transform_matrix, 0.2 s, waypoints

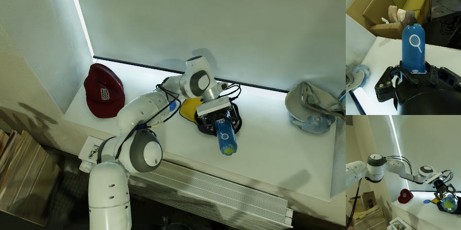R 546 -378 95, -59 -41 -70, -15 90 -40, 73. Camera 6 -155 1282, 46 0 -89, 0 -100 0
matrix: -0.794 -0.153 -0.588 0.546 0.128 0.904 -0.408 -0.378 0.594 -0.399 -0.698 0.095; gripper: 0.073

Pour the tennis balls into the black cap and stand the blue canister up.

matrix: -0.782 -0.187 -0.594 0.545 0.099 0.905 -0.415 -0.399 0.615 -0.383 -0.689 0.079; gripper: 0.034
